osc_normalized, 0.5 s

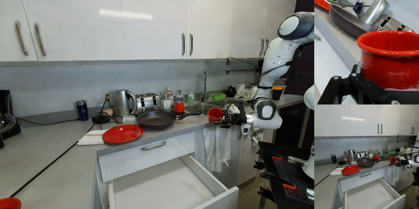R 459 -174 66, 100 9 0, 8 -84 54, 81. Camera 359 716 375, 51 -83 -23, -86 -51 -6

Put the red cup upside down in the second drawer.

[0.115, 0.420, -0.126, -0.409, -0.046, 0.184, 0.09]
